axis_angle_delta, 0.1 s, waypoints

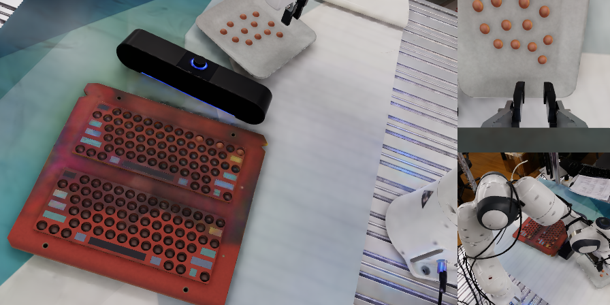R 370 -319 88, -2 1 -100, -44 -90 0, 24. Camera 385 415 733, 1 -50 -87, -93 -31 18

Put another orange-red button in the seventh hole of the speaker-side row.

position: 0.6 -1.6 -4.5; rotation: -0.24 -0.96 0.14 1.3; gripper: 2.3
